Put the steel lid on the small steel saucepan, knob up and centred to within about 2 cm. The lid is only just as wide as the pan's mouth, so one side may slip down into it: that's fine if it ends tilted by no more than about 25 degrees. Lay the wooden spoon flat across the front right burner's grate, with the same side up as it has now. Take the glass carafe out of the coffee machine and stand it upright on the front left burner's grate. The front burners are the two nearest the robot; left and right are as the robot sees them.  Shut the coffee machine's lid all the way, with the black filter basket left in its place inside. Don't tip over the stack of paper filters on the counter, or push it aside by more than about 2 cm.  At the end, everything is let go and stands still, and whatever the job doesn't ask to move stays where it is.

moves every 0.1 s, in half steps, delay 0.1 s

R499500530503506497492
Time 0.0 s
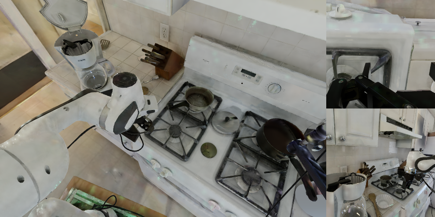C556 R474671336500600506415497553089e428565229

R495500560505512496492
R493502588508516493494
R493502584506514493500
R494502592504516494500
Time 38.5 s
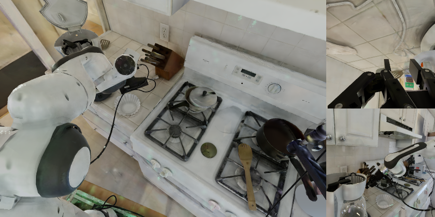C556 R446658419477571566409508460035e440571272

R449498528507488497500
R459500526507490497500
R462502525507492497500
R466502524507492497500
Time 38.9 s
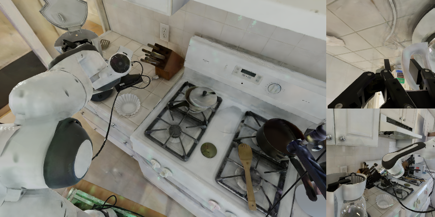C556 R439658423473569567411509454035e440572275

R471502520507494497500
R477502517506494498500
R480502514505496496500
R482502513505496496500
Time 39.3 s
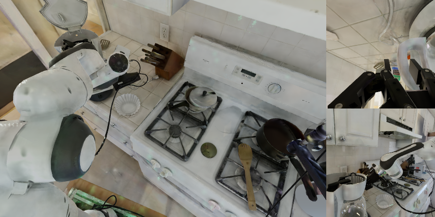C556 R435658425470568567413510452035e441573277

R481502512505496496500
R481502512506496498500
R486502508
R491502504
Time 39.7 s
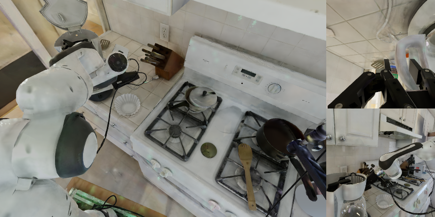C556 R432658427469567568414510450035e441574278

R496502501
hold
hold
hold
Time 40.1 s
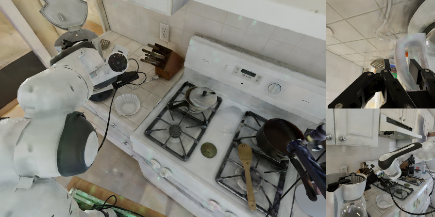C556 R432658428469566568414511450035e441574279

R497502499
R497502497
R497502497
R499502496
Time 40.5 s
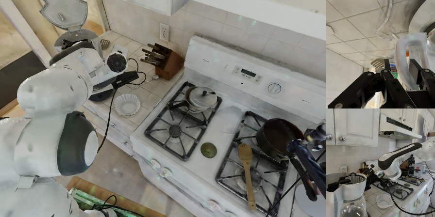C556 R432658428469566569414512450035e441574279

R500502496
R502502495
R502502495
R502502495
R502502495
R500502496
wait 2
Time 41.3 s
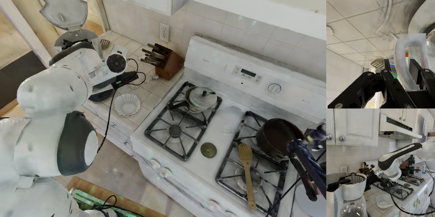C556 R432658428469566569414512450035e441574279

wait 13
R492514512498502501500
R484526521498504501500
R480536527500506500500
R483534528498506501500
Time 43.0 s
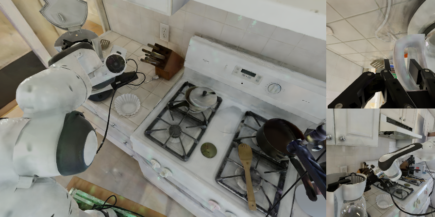C556 R430659428470566569414513451035e440574280

R484534532499506503500
R488526535499506503500
R489520538
R491514538
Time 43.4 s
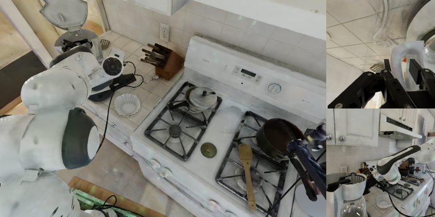C556 R428664429472567569413513452035e440576282

R492514540
R494514541
R495512538
R495512538
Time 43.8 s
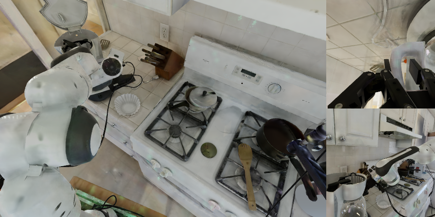C556 R428665430472567569413513452035e441577284

R496510536
R496510536
R498508533
R497508531
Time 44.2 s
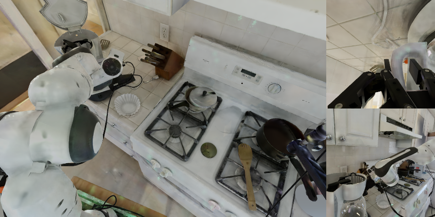C556 R427666431472567569413513452035e441578285

R498506529
R500506528
R499504526
R499504526
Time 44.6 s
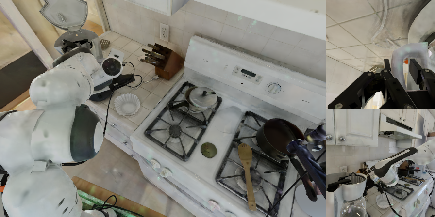C556 R427666432472567569413513452035e441578286

R498504524
R500506517
R500504511
R501500504
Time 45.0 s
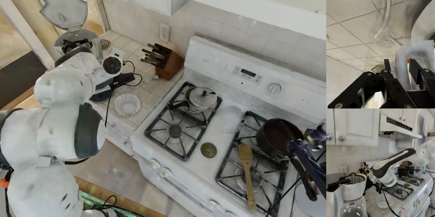C556 R427667435472567569413512453035e441580288

R500498500500500500465
R500496496500500500465
R500496496500500500469
R500498496500500500478
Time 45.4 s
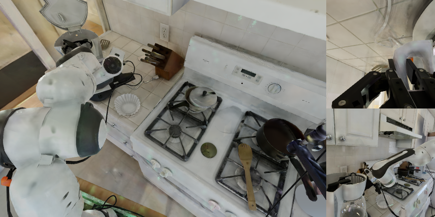C556 R427667436472567569412512453023e441580289

R500498496500500500478
R500498496500500500478
R500498496
R500498496
R500498496
R500498496
R500498496
R500498496
R500498496
R500498496
R500498496
R500498496
R500498496
R500498496
hold
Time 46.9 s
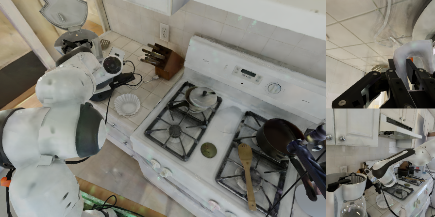C556 R427667435472567569412512453023e441580288

hold
hold
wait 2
R507500485
R514500469
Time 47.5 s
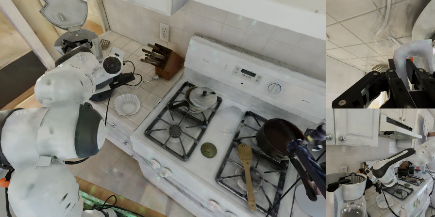C556 R427667435472567569412511454022e441579287

R524498446499502498490
R530496427501502497490
R533496413500504496490
R535496405
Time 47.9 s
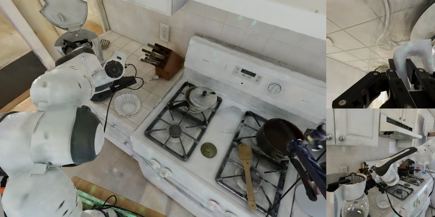C556 R432667425474566570410510457022e441575281

R534494404500504496490
R533492402500504496490
R531492402500504496490
R528490404
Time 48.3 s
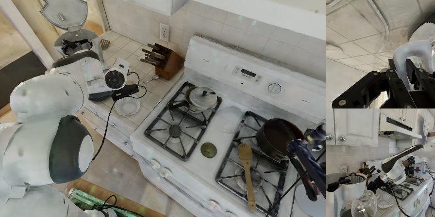C556 R439666412479567571408511462022e438570271

R525480407501500497490
R523472410502502499490
R520450422502502499490
R513428433503502501490
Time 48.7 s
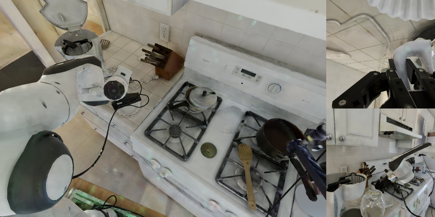C556 R444666401482568571407513465022e434567262

R504404454503504503490
R499386468502504506490
R491408482502502506490
R488436492503500507490
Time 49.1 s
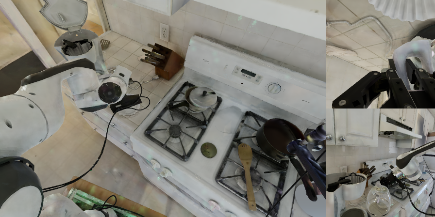C556 R446655395485567573407515468022e428565251

R489462498501500508490
R491478504498498507490
R493480509500498506490
R492478512500498506490
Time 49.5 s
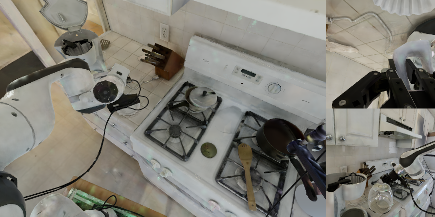C556 R445653393486567572406514468022e425565247

R494476513502498506490
R495476515
R496482512
R497490510
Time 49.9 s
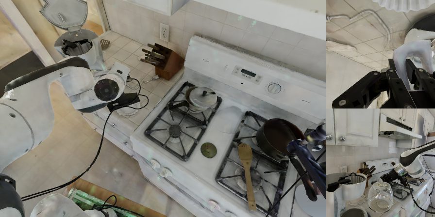C556 R445650394483567573406512467022e425565247

R500498506
R501502504
R501504502
R501504502
R525508488
R552512474
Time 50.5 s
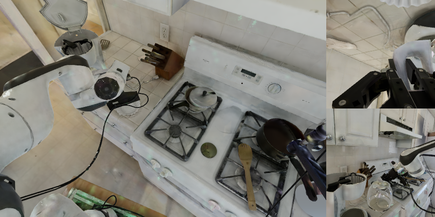C556 R445650394483566573406512467022e425565247

R559512469
R572514458
R574516453
R577516445
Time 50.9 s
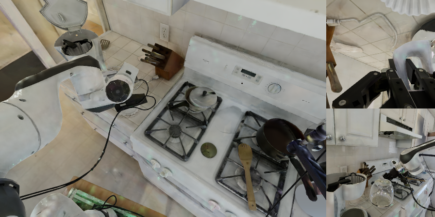C556 R456651391483567573406511468022e427565246

R559512452
R559510452
R561510451500500496490
R570510448
